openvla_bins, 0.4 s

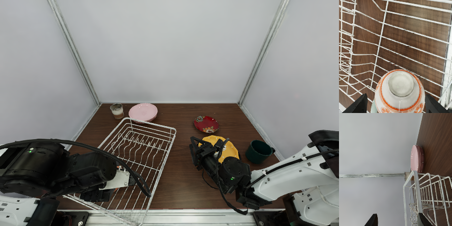R 96 124 510, -47 -55 69, 0 78 63, 44. L -190 218 421, 19 42 89, -2 90 -43, 68. Camera 582, 0 -77 -63

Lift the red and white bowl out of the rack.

128 128 128 128 128 128 120 128 128 128 128 128 127 187
